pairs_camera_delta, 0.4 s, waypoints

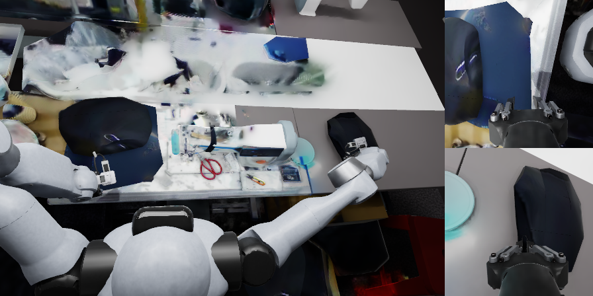R 616 52 1292, 13 2 99, 95 -29 -12, 9. L -485 145 1026, -25 15 96, 23 97 -9, 42. Camera 1137, 18 -41 -90

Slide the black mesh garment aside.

R: position x=-2 y=-9 z=+4 rotation rx=+0.8 ry=-0.3 rz=+0.3 grip=-9 | L: position x=+2 y=-16 z=+8 rotation rx=-0.1 ry=-0.1 rz=+0.0 grip=+1
